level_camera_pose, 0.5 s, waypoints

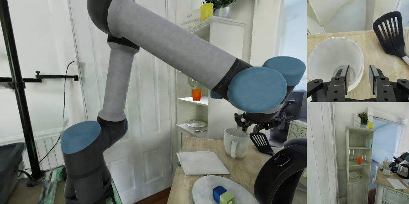R 380 213 465, 26 78 57, 90 1 -43, 26. Camera 434, -1 18 98, 100 4 0
R595553366526578557590501457026

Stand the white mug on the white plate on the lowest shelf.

R577548358555577533553498415026
